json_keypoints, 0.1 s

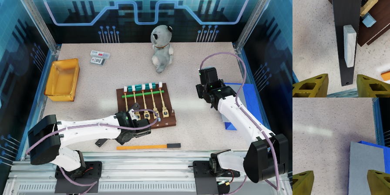R 331 -292 173, 64 -30 -71, 2 -91 40, 61. L 155 143 110, 44 32 -84, -53 -66 -53, 31. Camera -173 7 956, 50 0 -87, -1 -100 0
{"right": {"points": [254.0, -256.4, 258.3, 329.7, -255.0, 156.8, 331.6, -329.1, 189.5]}, "left": {"points": [102.7, 104.5, 211.1, 141.3, 126.3, 96.7, 168.5, 160.1, 123.8]}}

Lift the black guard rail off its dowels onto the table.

{"right": {"points": [254.1, -256.4, 258.3, 329.8, -255.5, 157.0, 331.6, -328.6, 189.2]}, "left": {"points": [92.2, 99.3, 201.0, 151.1, 117.0, 94.7, 173.4, 152.4, 125.7]}}
